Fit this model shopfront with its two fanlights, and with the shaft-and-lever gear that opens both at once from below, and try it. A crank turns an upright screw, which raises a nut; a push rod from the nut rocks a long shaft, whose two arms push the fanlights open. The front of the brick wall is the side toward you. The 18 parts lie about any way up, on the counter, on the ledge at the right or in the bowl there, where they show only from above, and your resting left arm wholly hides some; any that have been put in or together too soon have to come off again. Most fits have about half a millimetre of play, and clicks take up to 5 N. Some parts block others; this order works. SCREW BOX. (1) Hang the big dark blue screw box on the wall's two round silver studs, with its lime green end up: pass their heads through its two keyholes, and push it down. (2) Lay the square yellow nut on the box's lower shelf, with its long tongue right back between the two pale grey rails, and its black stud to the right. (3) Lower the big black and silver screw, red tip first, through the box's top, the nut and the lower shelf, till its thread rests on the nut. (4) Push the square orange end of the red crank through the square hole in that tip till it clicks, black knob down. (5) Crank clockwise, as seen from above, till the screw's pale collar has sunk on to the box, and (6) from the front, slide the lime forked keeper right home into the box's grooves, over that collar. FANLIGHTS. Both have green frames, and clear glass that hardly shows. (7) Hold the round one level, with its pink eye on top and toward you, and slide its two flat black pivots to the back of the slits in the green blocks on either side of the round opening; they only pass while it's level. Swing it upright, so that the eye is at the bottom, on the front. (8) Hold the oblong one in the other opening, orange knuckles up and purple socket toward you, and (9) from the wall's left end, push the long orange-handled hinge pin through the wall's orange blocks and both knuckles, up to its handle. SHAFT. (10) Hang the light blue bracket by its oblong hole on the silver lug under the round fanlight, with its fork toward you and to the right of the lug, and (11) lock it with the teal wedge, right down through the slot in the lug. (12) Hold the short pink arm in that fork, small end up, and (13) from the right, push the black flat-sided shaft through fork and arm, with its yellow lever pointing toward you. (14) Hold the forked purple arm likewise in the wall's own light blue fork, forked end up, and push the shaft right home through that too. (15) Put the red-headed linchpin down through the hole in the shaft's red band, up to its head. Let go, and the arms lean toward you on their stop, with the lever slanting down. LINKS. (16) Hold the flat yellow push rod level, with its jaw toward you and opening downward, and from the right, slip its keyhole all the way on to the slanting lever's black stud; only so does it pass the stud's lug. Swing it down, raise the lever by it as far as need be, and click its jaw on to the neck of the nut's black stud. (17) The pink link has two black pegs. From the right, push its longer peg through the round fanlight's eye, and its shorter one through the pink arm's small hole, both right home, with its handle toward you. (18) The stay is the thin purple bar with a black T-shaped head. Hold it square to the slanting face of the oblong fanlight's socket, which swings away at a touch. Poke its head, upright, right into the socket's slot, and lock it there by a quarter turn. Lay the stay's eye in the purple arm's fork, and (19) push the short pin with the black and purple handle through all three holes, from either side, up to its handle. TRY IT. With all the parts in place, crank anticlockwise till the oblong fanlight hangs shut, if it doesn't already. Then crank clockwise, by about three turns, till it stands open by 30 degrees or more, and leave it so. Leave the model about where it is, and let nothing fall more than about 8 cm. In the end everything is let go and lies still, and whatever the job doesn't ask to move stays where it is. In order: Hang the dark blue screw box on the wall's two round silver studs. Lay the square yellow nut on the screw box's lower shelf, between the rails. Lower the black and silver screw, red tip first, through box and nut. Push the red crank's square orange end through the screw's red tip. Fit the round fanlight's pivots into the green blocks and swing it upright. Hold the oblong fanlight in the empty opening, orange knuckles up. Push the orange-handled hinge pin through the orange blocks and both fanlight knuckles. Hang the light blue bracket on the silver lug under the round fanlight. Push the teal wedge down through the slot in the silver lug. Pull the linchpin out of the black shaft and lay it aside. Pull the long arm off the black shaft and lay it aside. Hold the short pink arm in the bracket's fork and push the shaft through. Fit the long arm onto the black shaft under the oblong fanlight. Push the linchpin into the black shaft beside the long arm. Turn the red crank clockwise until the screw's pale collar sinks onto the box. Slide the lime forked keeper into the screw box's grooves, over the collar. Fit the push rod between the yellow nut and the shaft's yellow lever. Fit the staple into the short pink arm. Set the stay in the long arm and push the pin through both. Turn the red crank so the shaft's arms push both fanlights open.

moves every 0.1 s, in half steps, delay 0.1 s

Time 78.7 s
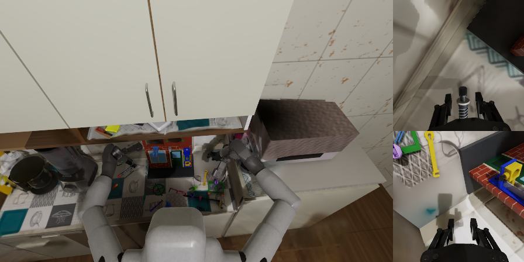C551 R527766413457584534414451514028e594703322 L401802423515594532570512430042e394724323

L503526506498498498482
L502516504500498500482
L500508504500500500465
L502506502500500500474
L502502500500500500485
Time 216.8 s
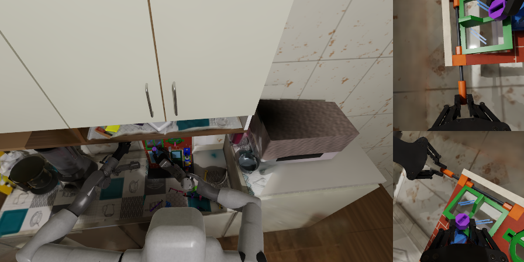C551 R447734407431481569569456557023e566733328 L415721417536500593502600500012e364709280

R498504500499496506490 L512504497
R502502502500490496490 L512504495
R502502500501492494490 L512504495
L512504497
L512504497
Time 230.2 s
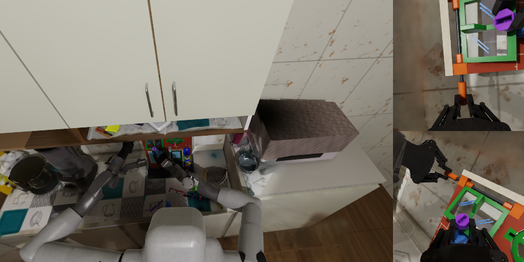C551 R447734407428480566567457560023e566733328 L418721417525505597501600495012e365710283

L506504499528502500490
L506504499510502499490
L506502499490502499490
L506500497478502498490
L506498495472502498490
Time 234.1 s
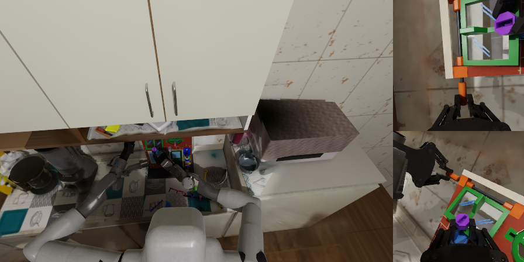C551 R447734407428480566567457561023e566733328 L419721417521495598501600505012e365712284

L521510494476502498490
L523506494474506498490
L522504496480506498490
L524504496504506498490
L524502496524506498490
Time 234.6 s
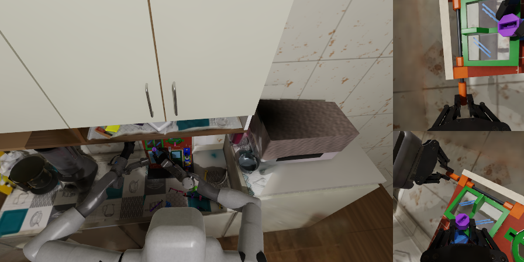C551 R447734407427480566567457561023e566733328 L420721417518503598501600497012e365712284

L524506496520506498490
L525506494508506499490
L525504492488506499490
L527504490470506497490
L529504490480506496490
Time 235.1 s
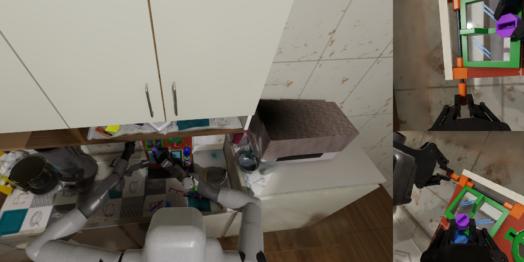C551 R447734407427480566567457561023e566733328 L420721417517503598502600496012e366713285

L531504491496506498490
L531506493506508499490
L531504495510508499490
L531506495506508499490
L531506495502508498490
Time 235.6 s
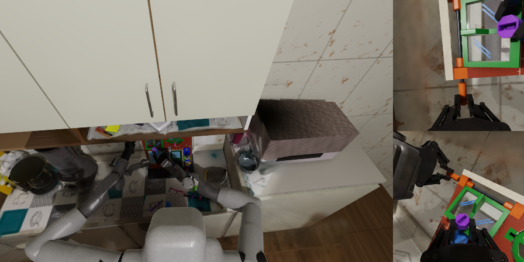C551 R447734407427480566567457561023e566733328 L420721417517500599501600500012e366713285

L531506495500508498490
L531506495498508496490
L531506495498508496490
L531504495498508498490
L531504493498508498490
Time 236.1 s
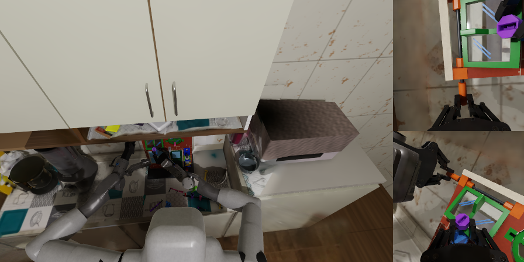C551 R447734407428480566567457561023e566733328 L420721417517500599501600500012e366713285

L531504493498508498490
L531504493498508498490
L531504493498508498490
L531504493498508498490
L531504493498508498490
L531504493498508498490
L531504493498508498490
L531504493498508496490
L531504493498508496490
L531504493500508498490
L525506492496502498490
L517506491490498497490
L511506491488496497490
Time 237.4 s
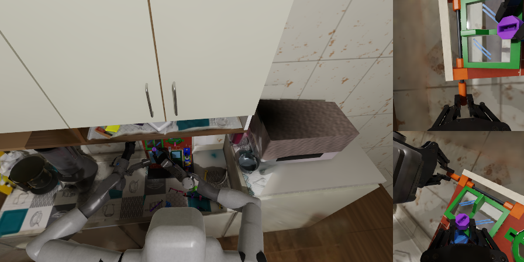C551 R447734407427480566567457561023e566733328 L420721417515501599501600499012e366713285

L505506492488492499490
L506506497496496500490
L508506499504500500490
L506506499516502501490
L506506499528502500490
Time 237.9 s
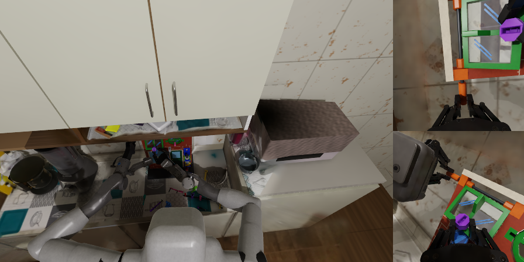C551 R447734407427480566567457561023e566733328 L420721417511500599501600500012e366714286

L506506499510502499490
L506506499490502499490
L506500497478502498490
L506500497470502497490
L515502493492504497490
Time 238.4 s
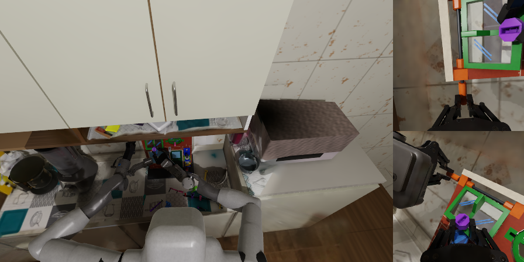C551 R447734407427480566567457561023e566733328 L420721417511506599502600493011e366715287

L523502492516506497490
L521508494522504500490
L496510500520498502500
L490510503498498500500
L500500500500500500500
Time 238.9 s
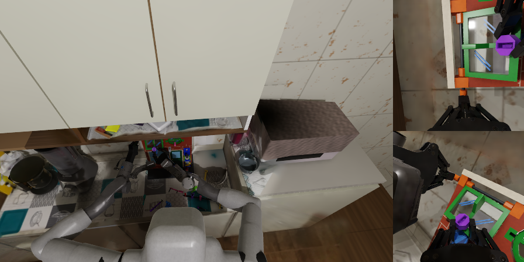C551 R447734407428480566567457561023e566733328 L424724415515497599502600503000e367716287

L500500500500500500500
L496520502492500499500
L492508501
L490498503
L490498503
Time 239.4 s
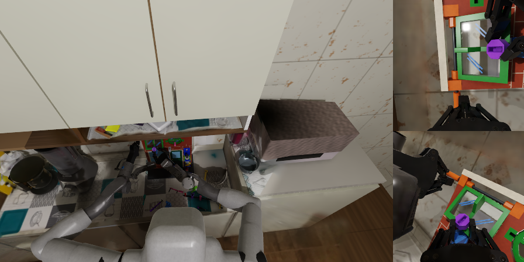C551 R447734407428480566567457561023e566733328 L425724415516497599503600503000e367716287

L490498501
R502500500500502500514 L492498501
R502500500500502500512 L494498501
R502500498500500502509 L496498502
R499506494
R503510492
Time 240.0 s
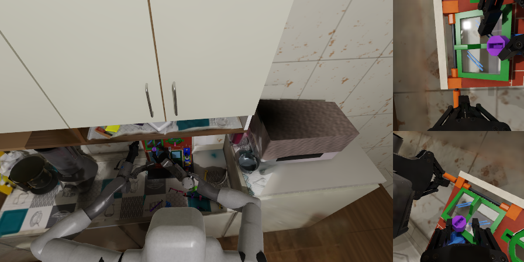C551 R447733407428479567568458560034e567733327 L424724415515497599502600503000e367716287

R507512489
R513512483
R520514478
R520516476
R516516473
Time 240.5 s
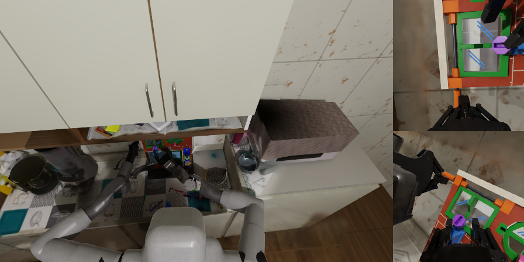C551 R451733405429479567569458559034e570734326 L424723415515497599502600503000e367716287

R508514481
R501512490
R495510492
R495510492
R495510492
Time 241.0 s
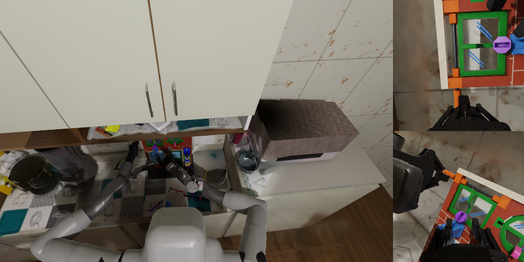C551 R453734403429479567568458559034e572734325 L424723415515497599502600503000e367716287

R495510492
R497504494
R498502496
hold
hold
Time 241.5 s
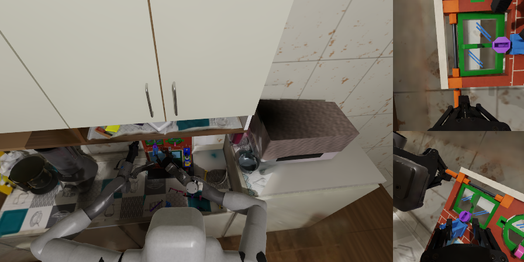C551 R453735402428479566568458560034e572734325 L424723415515497599502600503000e367716287

hold
L492498495
L483496493500498500500
L483498487500498500514
L488498481500500500514
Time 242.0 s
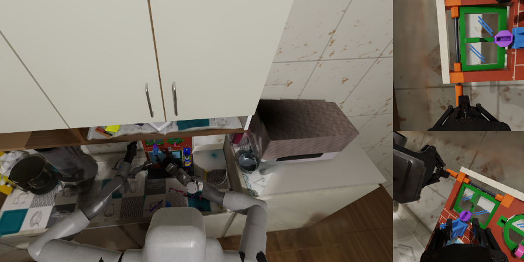C551 R453735402428479566568458560034e573734325 L421722414514496599503600503002e366714284

L486494477500500500528
L484488477500500500519
L491492485500500502511
L501498494
L504502498
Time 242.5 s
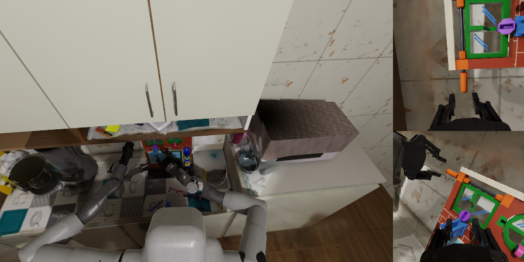C551 R453735402428479566568458560034e573734325 L418720410513496599502600504030e364710280

L504504498
L504504498
L504504498
L502504498
hold
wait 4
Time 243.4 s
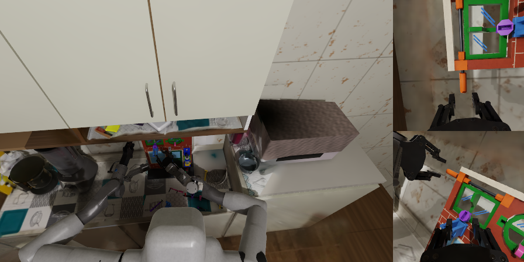C551 R453735402428479566568458560034e573734325 L418721410513496599502600503030e364709279

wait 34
L500500500498508500507
L498500500498518500507
L488500499496526502500
L484500497496532504500
L482500500498530504500
L484498505498526504500
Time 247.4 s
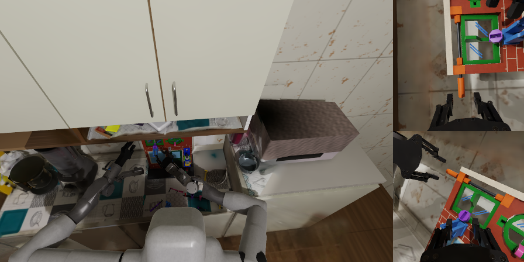C551 R453735402428479566568458560034e573734325 L419722409540500592502600500037e363705276

L493498517498512502500
L499494532
L508496521
L501494508
L498496504
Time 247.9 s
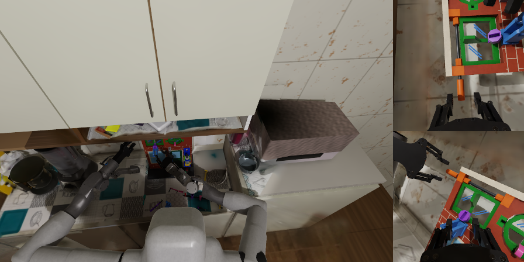C551 R453735402428479566568458560034e573734325 L419722412545501589501600498037e363707278

L498496502
L498498502
L498498502
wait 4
L507500515
L514500527496500500500
L517496532494500499500
L515492531496500500500
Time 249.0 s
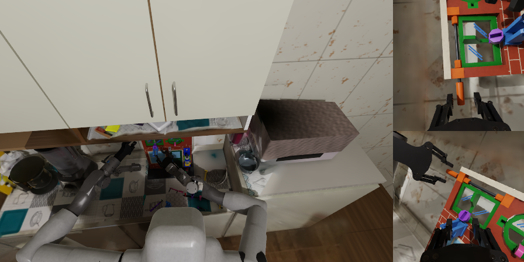C551 R453735402428479566568458560034e573734325 L421722416544503590500600496037e364709281

L512494523498500500485
L507498515500500500485
L503500508500500500469
L503500506500500500476
L502500502500500500488
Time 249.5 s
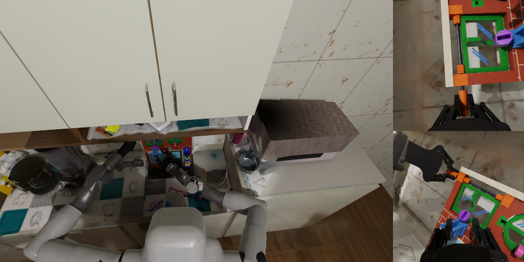C551 R453735402428479566568458560034e573734325 L423721420544505590500600495013e366712285

L502500502500500498488
L502500500500500498488
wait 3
L506498499510502501490
L510496497520502500490
L510500497500502498490
L510504497478502496490
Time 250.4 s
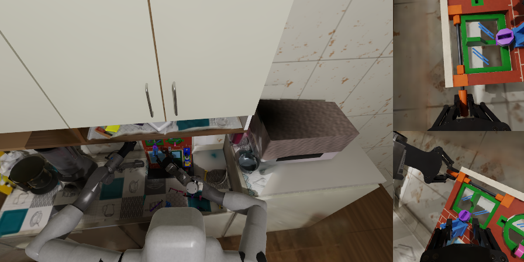C551 R453735402428479566568458560034e573734325 L423721421544499590500600501013e366713286

L510502497478502498490
L510502499482502498490
L512502499504502500490
L512498499526502502490
L512500499522502500490
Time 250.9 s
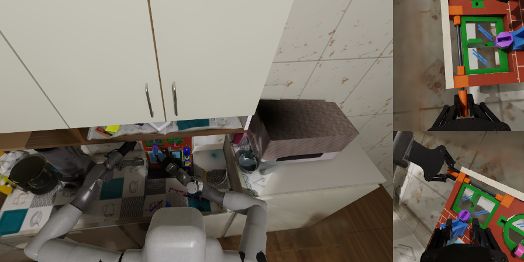C551 R453735402428479566568458560034e573734325 L424721421544503590500600497013e366712286

L514502501510502499490
L514502499488502497490
L514502495470504495490
L515498493482504498490
L515496491
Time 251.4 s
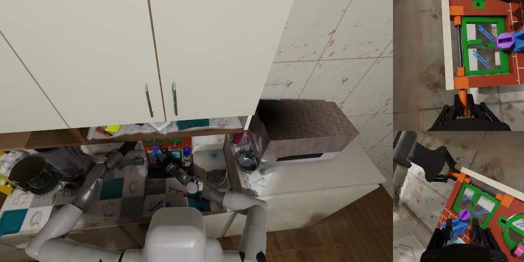C551 R453735402428479566568458560034e573734325 L424721421544510589501599489013e366713286

L515498493508502501490
L514500495514504501490
L516500495508504499490
L516502495
L514500495
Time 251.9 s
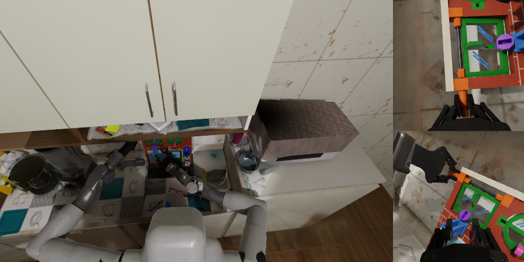C551 R453735402428479566568458560034e573734325 L424721421544505590500600495013e366713286

L512500495
L512500495
L512500495
L512500495
L512500495
L512500495
L512500495
L512500495
L512500495
L512500495
L512500495
L512500495
L512500495
L512500495
L506500499
L500500500500500500490
L500500498500500500514
L500500498500500500512
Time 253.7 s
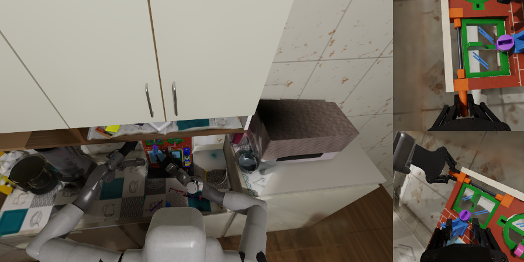C551 R453735402428479566568458560034e573734325 L425721421544504590501600495015e366713286

L500500498500500500509
L494502499
L491502493
L489502489
L487500483
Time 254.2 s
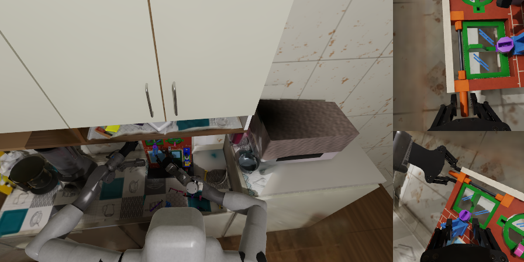C551 R453735402428479566568458560034e573734325 L425721420544504590501600495024e365712285

L486500477
L484500473
L484502473
L489504485
L494504496
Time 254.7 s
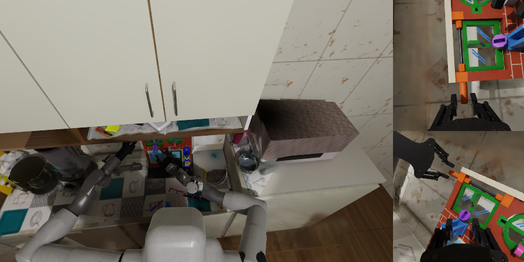C551 R453735402428479566568458560034e573734325 L422721414544504590501600495024e364708280

hold
hold
R524506498494504503500 L509516483497502492525
R549510496487506507500 L521530466493502483525
R585522493477512512500 L537558443486504473515
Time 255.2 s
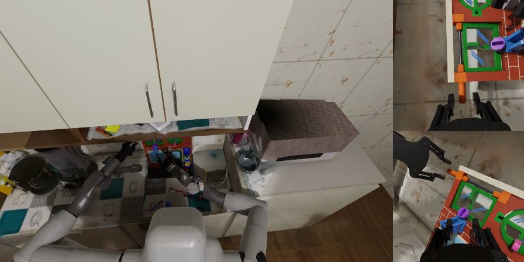C551 R457736402430481569570462561034e577734322 L424723411545503589507599493046e363707278

R609528489468516517500 L546574426483506464500
R622540484464520519500 L551590414477506462500
R622544482464520521500 L552594410473504460500
R620550480466520523500 L552594408471504459500
R620552484468522523500 L548596408469504461500
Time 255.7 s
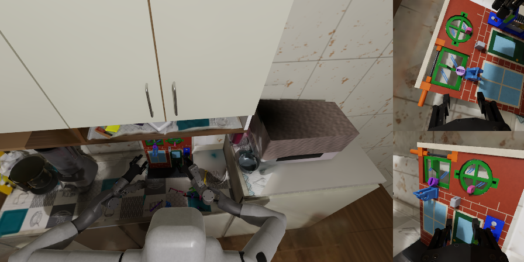C551 R488747399446493584584495554034e594735308 L436743390549502587542587474048e363705274

R603546487472520520500 L544596407467500465500
R589538489477518516500e537498447 L542594405465498467500
R565526493485512513500e523500460 L542592403465498467500
R547518496489510509500 L540594405465496467500
R522508500494506503500 L538596405462494469500
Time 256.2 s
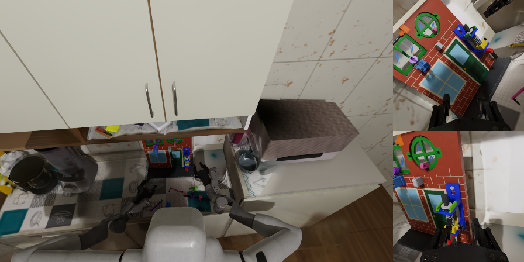C551 R507755396458503591590515541034e603734297 L446763369549510586565562456048e363707273

R504500500 L536596405460492471500
L536594407458488470500
L534594409456486472500
L530584424456484474500
L525574440456482476500
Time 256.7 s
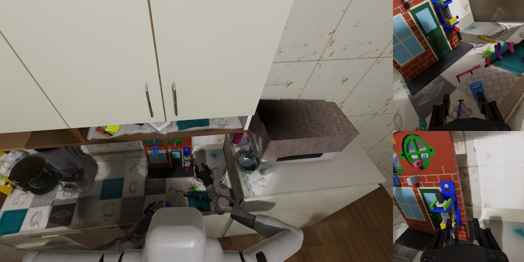C551 R509756396459504591590516540034e603734296 L454789345544532584584520449048e365717273

L519550465461482481500e509532489
L513534487469482485500e507524491
L515518511485490491500
L518514526
L508508521
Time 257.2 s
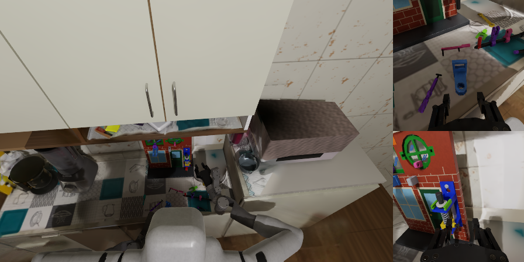C551 R509756396459504591590516540034e603734296 L459798342539546580590499457048e367724272

L501502508
hold
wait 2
L505508514
L512514527498502502500
L513516533
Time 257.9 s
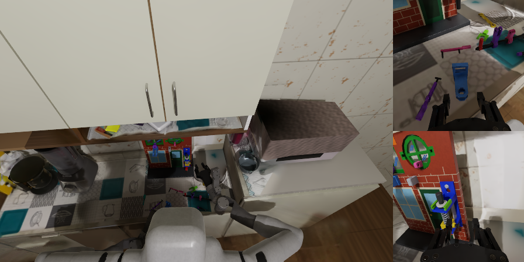C551 R509756396459504591590516540034e603734296 L460801345539547579590499456048e368727274

L513514535
L510510525500502500486
L507506515500502500486
L501502508500500500460
L500502504500500500464
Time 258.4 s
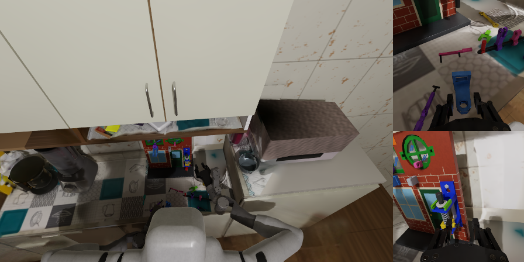C551 R509756396459504591590516540034e603734296 L462803350540547579589499455030e370731275

L500500502500500500476
L500500500500500500476
L500500500500500500476
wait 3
L500482500
L500464500
L499454506501496492490
L501456510499494486490
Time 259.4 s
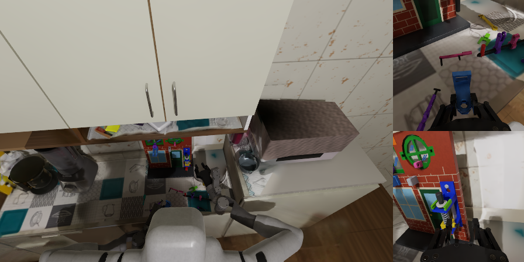C551 R509756396459504591590516540034e603734296 L462798351540547579590497456024e369729276

L503450536495490469490
L507442563492484455490
L505428585492480451490
L508422591492480449490
L510414591494482449490
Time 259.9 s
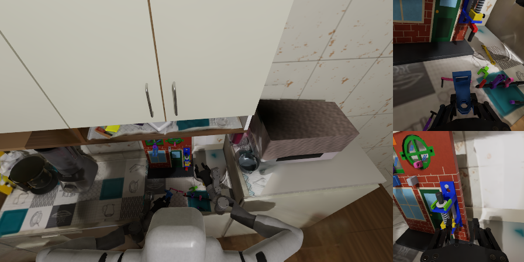C551 R509756396459504591590516540034e603734296 L464783366545538581586458472024e368727278

L511414585492484449490
L511414579492484447490
L514414575492484447490e519534512
L514420567492486447490e521540512
L515424561493488445490
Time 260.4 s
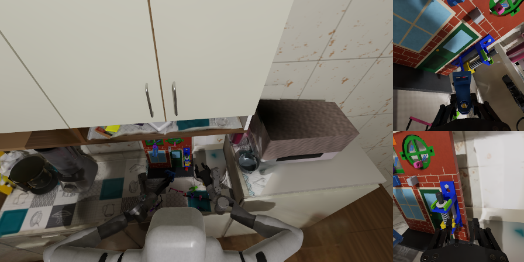C551 R509756396459504591590516540034e603734296 L468764384548524584562422487024e371732282

L513434557490490447490
L514434553493490445490
L512446545494492447490
L511460539496496451490
L506478529497498462490e539552491
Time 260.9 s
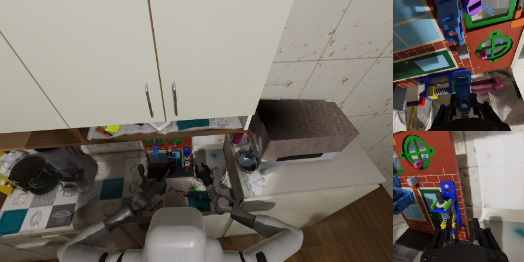C551 R509756396459504591590516540034e603734296 L472747398550505587512401498024e379743285

L502488522496498472490e539550485
L498498526497498484490
L495500530
L496500520
L499498508e510510499
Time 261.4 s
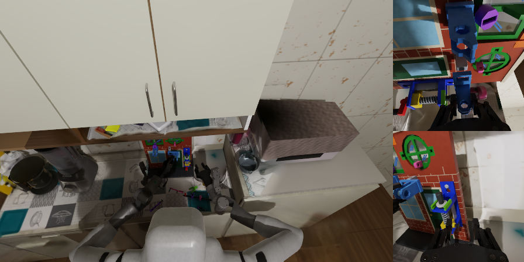C551 R509756396459504591590516540034e603734296 L472746403549499587500400499024e386751285

Le508508495
hold
hold
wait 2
L496504504498494502490
L491506507498490502490
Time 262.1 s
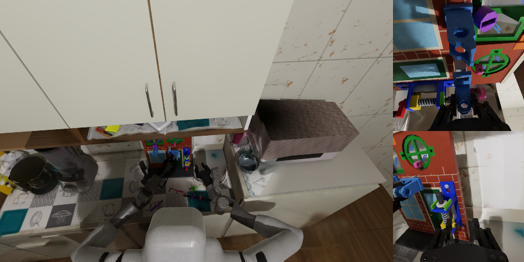C551 R509756396459504591590516540034e603734296 L471746404547500588500400500024e387752285

hold
L504498498
L504498498
L504498498
L504498498
L502498498
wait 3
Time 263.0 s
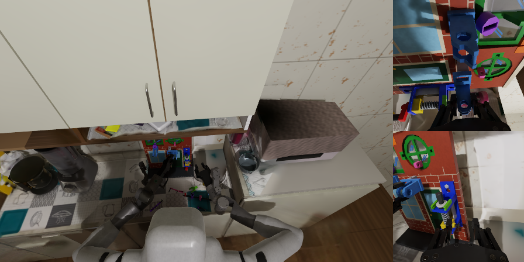C551 R509756396459504591590516540034e603734296 L471746405545500589500400500024e388752285

hold
L502496500
L502496500
L502496500
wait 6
L500500504
L499500506
L497502508
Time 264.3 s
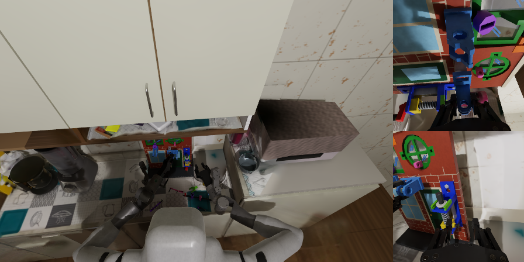C551 R509756396459504591590516540034e603734296 L472745405545500589500400500025e388753285

L497502508
L497502508e514514495
L497502508e517516493
L494502505
L494500505
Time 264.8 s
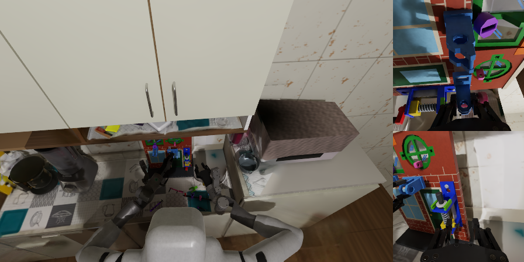C551 R509756396459504591590516540034e603734296 L472746406546500589500400500025e390754285

L496500504
L496500504
L496500504
L496500504
L496500502
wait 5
L497498508
L495498514
L497498516
L497498516
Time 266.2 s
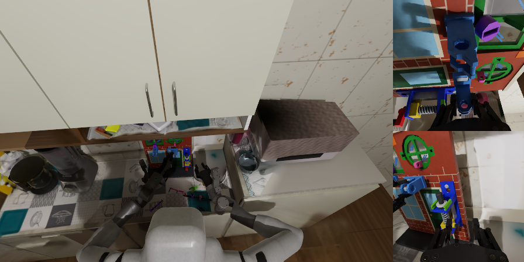C551 R509756396459504591590516540034e603734296 L471746408546500589500400500025e391755286

L497498516e516512503
L497498516e518514504
L497498516
L499498514
L499498510
